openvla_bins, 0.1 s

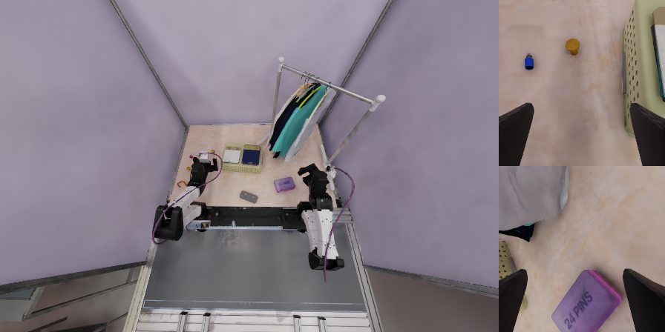R 338 49 860, 26 -50 83, 67 71 21, 92. L -270 -30 983, 4 -71 70, 100 5 0, 91. Camera 962, -3 -47 -88

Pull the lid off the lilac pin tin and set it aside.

120 133 133 104 112 142 255 146 132 121 129 138 142 254
